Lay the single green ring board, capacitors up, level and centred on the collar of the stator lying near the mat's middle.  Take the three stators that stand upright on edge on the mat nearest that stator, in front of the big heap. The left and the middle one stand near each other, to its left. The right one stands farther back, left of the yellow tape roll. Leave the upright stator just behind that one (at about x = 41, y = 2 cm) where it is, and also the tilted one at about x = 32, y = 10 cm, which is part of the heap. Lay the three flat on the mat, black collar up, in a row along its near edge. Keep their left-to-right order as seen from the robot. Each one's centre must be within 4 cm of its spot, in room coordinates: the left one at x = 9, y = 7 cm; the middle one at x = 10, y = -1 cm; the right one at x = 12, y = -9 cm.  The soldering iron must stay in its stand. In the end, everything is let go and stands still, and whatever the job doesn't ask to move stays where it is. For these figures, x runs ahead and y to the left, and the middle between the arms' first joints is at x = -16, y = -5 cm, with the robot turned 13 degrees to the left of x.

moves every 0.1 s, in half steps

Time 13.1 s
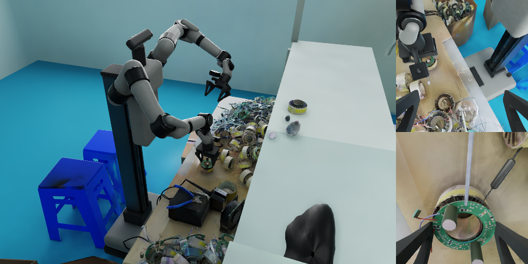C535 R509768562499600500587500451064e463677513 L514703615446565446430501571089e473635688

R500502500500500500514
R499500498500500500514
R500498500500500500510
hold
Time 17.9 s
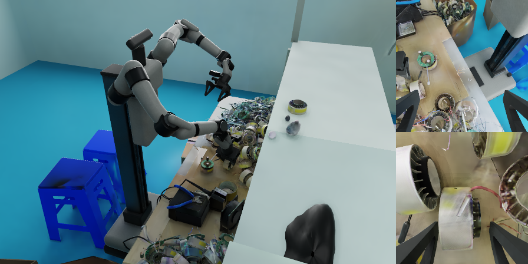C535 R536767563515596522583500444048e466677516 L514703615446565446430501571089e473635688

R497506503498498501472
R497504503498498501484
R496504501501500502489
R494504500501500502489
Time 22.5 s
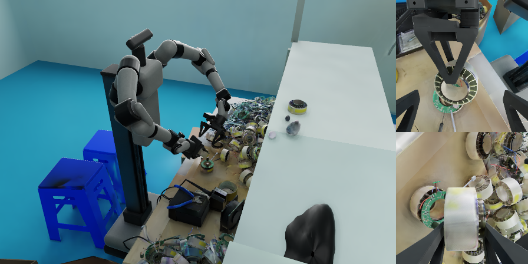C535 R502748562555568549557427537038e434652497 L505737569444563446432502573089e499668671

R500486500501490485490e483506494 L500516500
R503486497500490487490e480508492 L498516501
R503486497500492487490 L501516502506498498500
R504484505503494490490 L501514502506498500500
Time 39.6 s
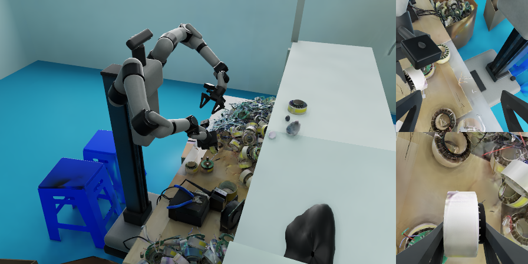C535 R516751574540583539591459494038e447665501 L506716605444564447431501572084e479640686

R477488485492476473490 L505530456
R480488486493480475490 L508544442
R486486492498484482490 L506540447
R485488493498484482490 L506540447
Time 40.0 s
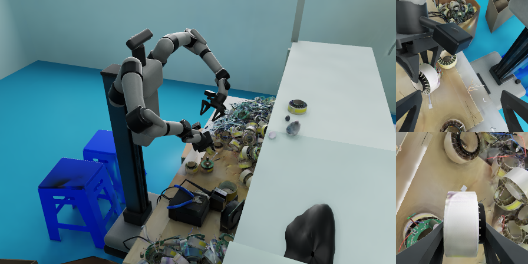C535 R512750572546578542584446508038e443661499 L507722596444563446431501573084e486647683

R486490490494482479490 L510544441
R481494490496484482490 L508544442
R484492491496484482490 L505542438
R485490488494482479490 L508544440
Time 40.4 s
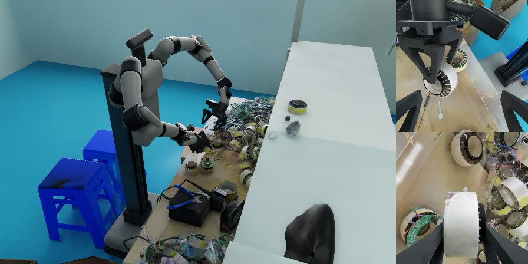C535 R508749571550573545574436521038e440658498 L509729585444563446431501573084e493655678

R485492488495484481490 L506542440
R494494489498492490490 L502526465
R495494491498492488490 L501524474
R491494493496488484490 L499526475
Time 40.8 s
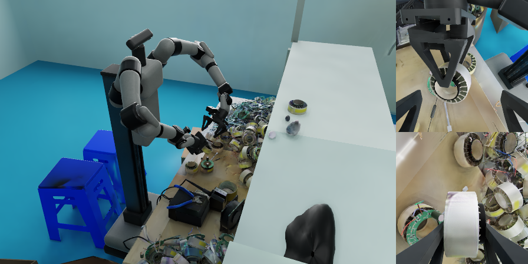C535 R506748570553570548566430528038e439657498 L509734578444563446431501573084e497660674

R486496490497488486490 L498528471
R490494491498490490490 L495524474
R495492493499494492490 L500522483
R493494492498492488490e483502494 L498518488
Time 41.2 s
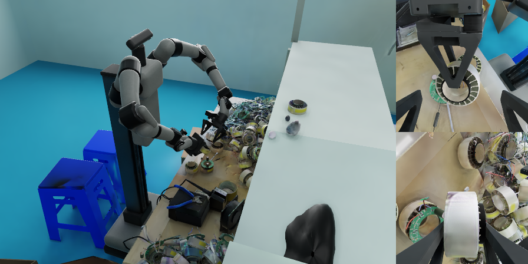C535 R504748568555567550558427535038e437656497 L508737574444563446432501573084e498664671

R489496493497490486490e480504492 L497516491
R490496491498492490490 L497514492
R489496498499492492490 L497514492
R490494497499492492490 L498514494
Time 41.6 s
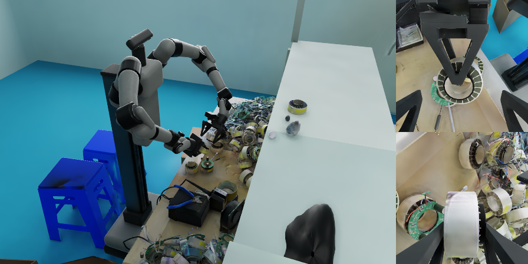C535 R502748567556564552551423540038e435656497 L507738573444563446431501573084e499665671

R488498496499492492490 L499512496
R492496495498492490490e480508492 L499510498
R494496496500496494490e478510493 L500510500
R497498497 L499510498
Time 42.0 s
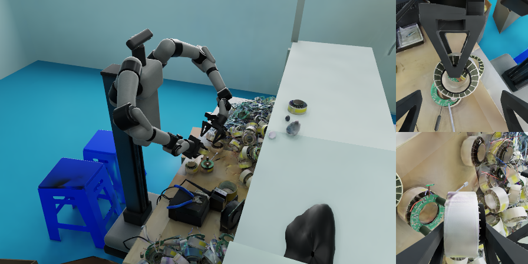C535 R502748565558562553545422543038e433656496 L507738572444563446431501572084e499665671

R494498506 L500510500
R498494507 L497506499
R499494504 L500504500
R499496504 L500502500
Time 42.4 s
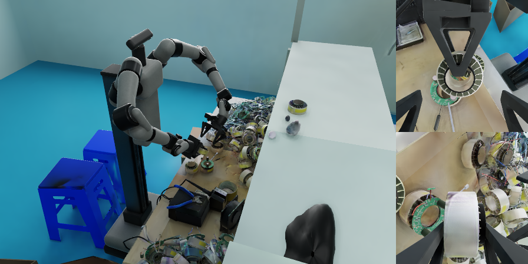C535 R501748565557562554545422543038e432657496 L507739572445564446431501572084e499665671

R501496504
hold
hold
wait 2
L497506497
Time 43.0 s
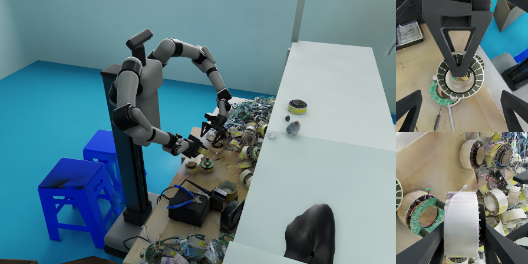C535 R502747566557562554545421543038e432656496 L507739572445564446431501572084e499665670

L494512494
L484524485
L479534478
L477534477
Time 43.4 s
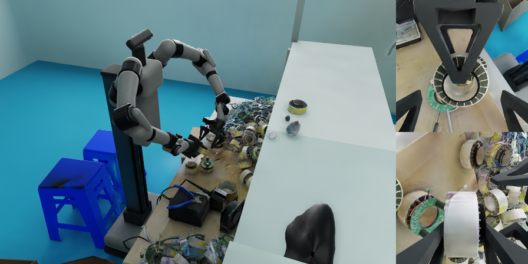C535 R501747566557562554545421542038e432657496 L504744569445564446431501572084e500669669

Re487510494 L477530477
Re485512495 L484524480
R495504498 L485518482
R493504498 L487512488
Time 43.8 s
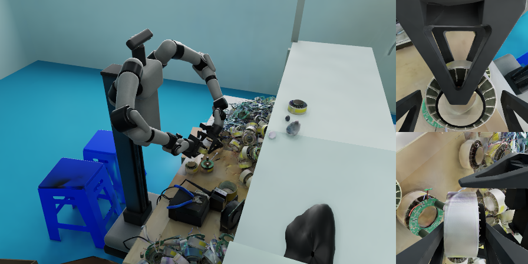C535 R502747566557562554545421542038e431658495 L501749566445564446431501572084e500673666

L491508493
L497504497500498500467
L501502497500498500467
L500500500500500500479
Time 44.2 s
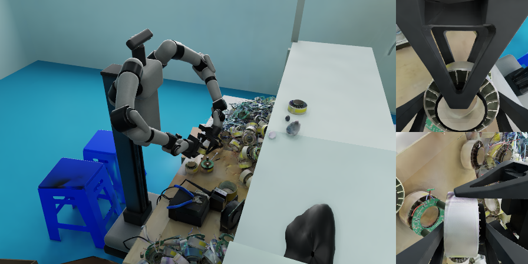C535 R501747565557562554545422542038e431658495 L500750565445564446430501572066e500674666

L500498500500500500485
L502498499500500500485
L502498499500500500485
R503498501500500500518
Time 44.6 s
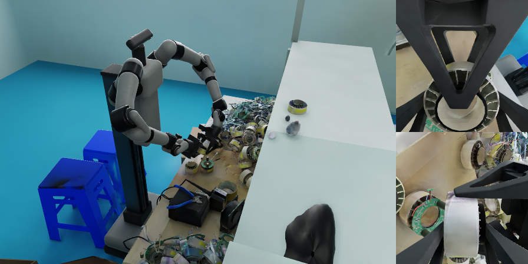C535 R501747565557562554545422542039e430658495 L500750565445564446430500572066e500674666

R503500501500500500518
R503500501500500500514
R497504499
R497504499
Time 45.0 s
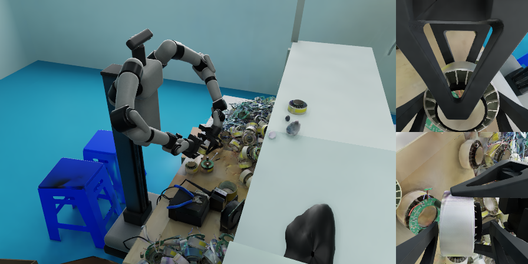C535 R502747566558562554545421542054e430657495 L500750565445564446430500571066e500674666

R497504499
hold
R490492491
R482482481
R469468467
R468456454500504500500e435452496
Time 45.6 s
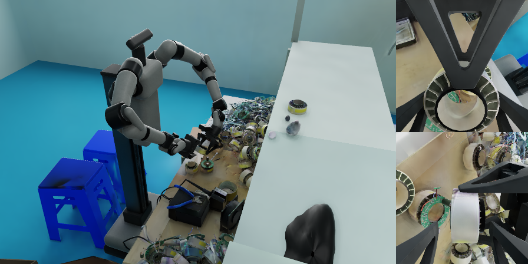C535 R496744562556563554547422542054e426654495 L500750565445564446430500571066e500674666

R481466466e448470498
R507482468505514507500 L496502506505496496490
R523490470509522514500 L494504513509494495490
R534492466511532519500 L490508525517486489490
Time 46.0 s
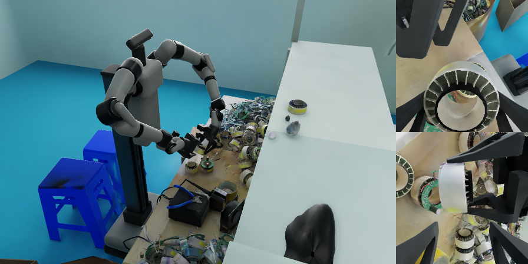C535 R498739555558564550555424534054e420650494 L498750566448567447428499569066e500672667

R538498465510534522500 L497516539524478485490
R541498468510534522500 L494516543525478482490
R541498468510532522500 L496514542525478482490
R540500470512532521500 L499516539525478482490
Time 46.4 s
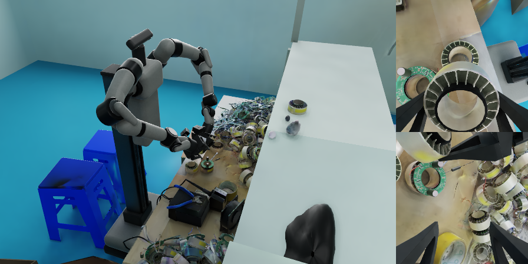C535 R506739548559570541572432514054e420650494 L496754573463580453418495557066e499667669

R542500470512534521500 L500518536525478482490
R540502469510534522500 L508526529525476482490
R541502466510532522500 L515530522525478482490
R543506472510532522500 L519534517524478485490
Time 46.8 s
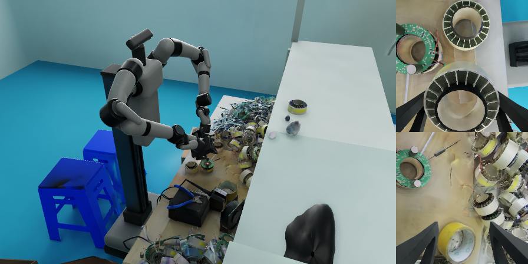C535 R515738542556576533582443491054e424651494 L499760580482592465409498542066e499667668

R545510477510534522500 L510534509523478487490
R545514490510532522500 L509536512523480487490
R545518496512532521500 L510538511523482487490
R549520499512532521500 L510534505514488491490
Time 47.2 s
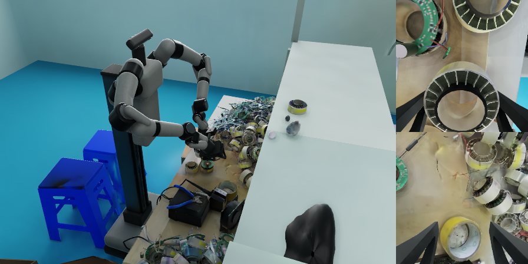C535 R524741538552582526584457467054e431656494 L501767582493597478405500530066e501674663

R547522500513532523500 L506530498505492496490
R548518502513532523500 L504528501
R548518502512532521500 L507528502
R546520503512532521500 L504520501
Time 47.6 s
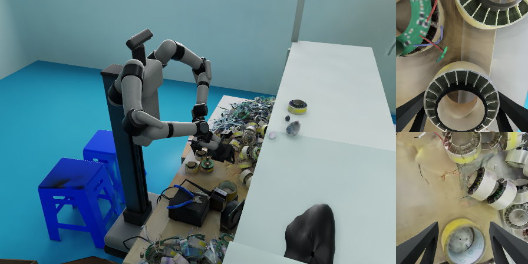C535 R534744537545587521579473445054e442663496 L501773584494598481404499527066e501678661

R546522503513532523500 L504512494
R546520503513532523496 L504504492497502497509
R548518504512532521500 L505500492
R545520507512530521500 L504500494497500499515
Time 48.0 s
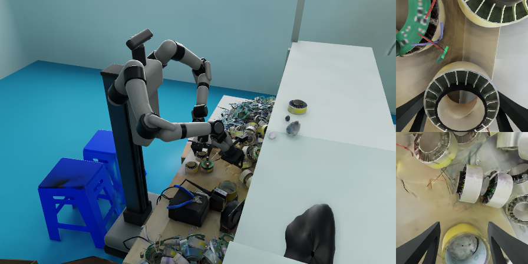C535 R544748535536592518567488427050e452670502 L501774583495598481404500527069e501679661

R541520508512528521500 L504500492497500499515
R526512512509518514500 L502500493497500499510
R518516515506510506500 L502500495
R513524512504506505500 L501498496
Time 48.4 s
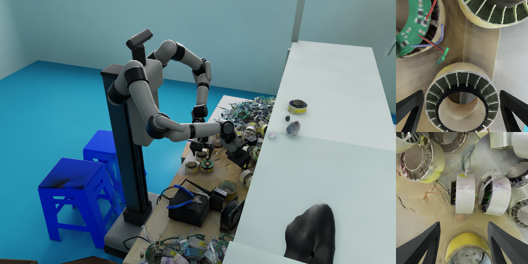C535 R549751536531593519559497419050e460674507 L501774583495598481404500527080e501679661

R511528507502506506500 L501498496
R509522507502504506500
R510514505
R507510502
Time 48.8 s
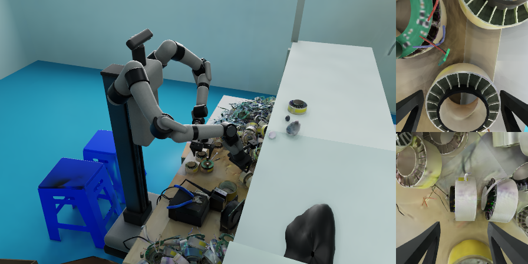C535 R551755537528594519557500418050e462676510 L501774583495598480404501527080e501679661

R503510503e502516506
R503510503e501516504
R501514504
R501512508
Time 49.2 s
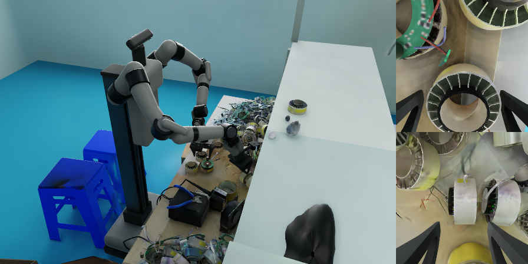C535 R551757537528594519557500418050e463678511 L501774583495598480404501527080e501679661

R503510503
R502506499
R500504500
hold
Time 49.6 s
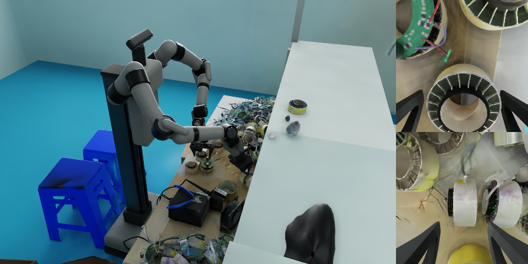C535 R552757537528594519557500418050e463679512 L501774583495598480404501527080e501679661

hold
R501506504 L501488504
R502512506 L502476506
R503520508 L502452510498502501500
R503524508 L504438518499502503500
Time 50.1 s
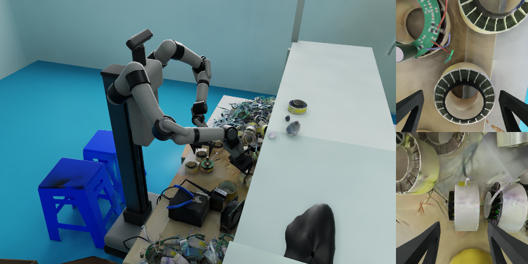C535 R552760538528594519557500418050e464680513 L502768582496597478404502528080e501675663

R505526507 L499434515493510509500
R507526508 L495440508486516514500
R509526507 L494442506481520513500
R509526507 L490446508480520514500
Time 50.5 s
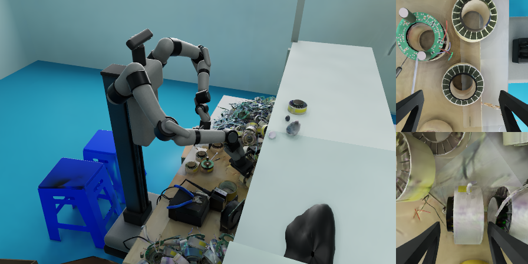C535 R553765539528594519557500418050e465682515 L500755581484593466408499539080e498663670

R506520506 L488448507478522516500
R506514506 L489446506480522516500
R504506505502502499476 L495444504480522514500
R503502501502502499476 L494442502478522515500
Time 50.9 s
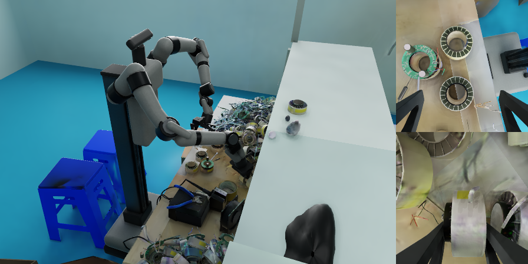C535 R554768540528594519556500417038e466684517 L497743580468583455416497554080e494656676

R502500499500502500488 L491446503478520515505
R500500500500500500489 L493454505481518513505
R500500500500500500489 L496470506489512510500
R500500500500502500489 L496476506491510510500
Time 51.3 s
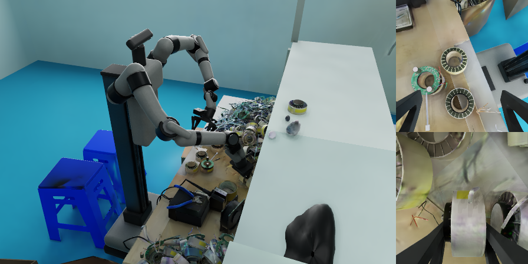C535 R554768540528594519556500417038e466684517 L497734580457574449423500564083e491653679

L491478505491510512500
L493478505493508509500
L495482504494506506500
L493486505494506506500
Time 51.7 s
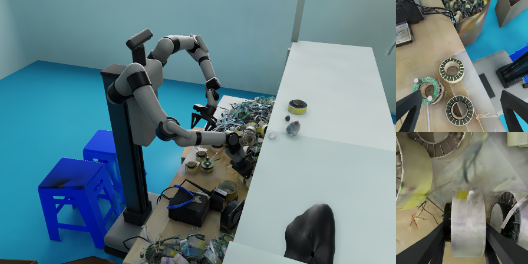C535 R554768540528594519556500417038e466684517 L496730580451569447427501569083e491652679

L498492505498504505500
L498494505500504506500
L497492503498504505500
L497492503496504506500
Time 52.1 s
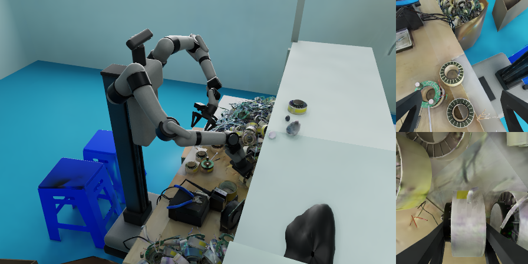C535 R554768540528594519556500417038e466684517 L495728580448566446429502571083e491652679

L495492504498504505500
L498494505499504504500
L497494503
L498498505
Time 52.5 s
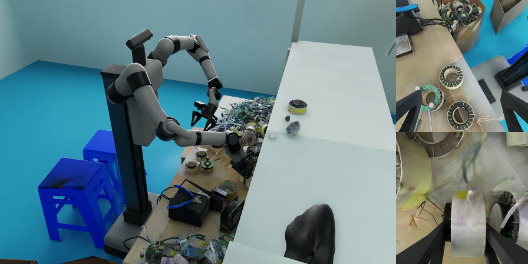C535 R554768540528594519556500417038e466684517 L495727580446565446431502572083e491652680

L498500505
L497500503
L497500503
L497500503
hold
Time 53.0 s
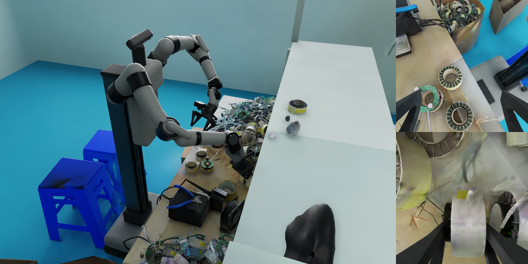C535 R554768540528594519556500417038e466684517 L495727580445565447431501572083e491652680

hold
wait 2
R498494501
R494488502
R484468508501498497490
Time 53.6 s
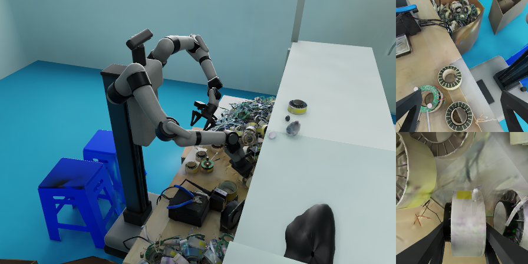C535 R553767541528594520555501417038e465684516 L495727580445565447431501572083e491652680

R473450508
R454454508504494492490
R443462506505492490490
R443470502504494488490
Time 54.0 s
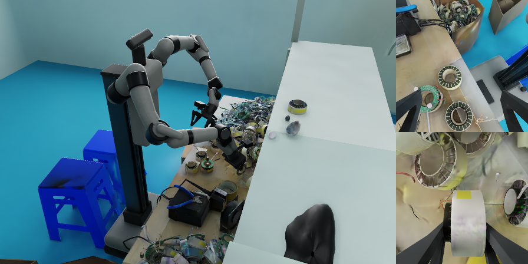C535 R544757543532592524558500419038e456681507 L495727580445565447431501572083e491652680

R437480504507494489490
R433480509510494488490
R429478509510492486490
R454486502505496490490
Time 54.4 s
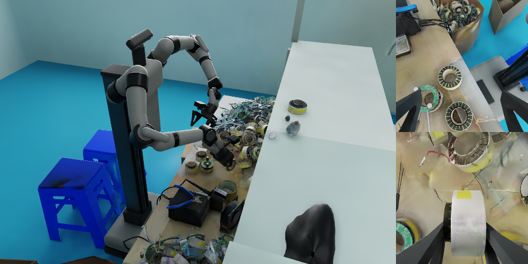C535 R532754545538587530562500422038e443679498 L495727580445565447431501572084e491652680

R455486504505496492490 L502502499
R449476512508494486490 L503504497
R430472517510492486490 L502504493
R452490503504496492490 L500502494
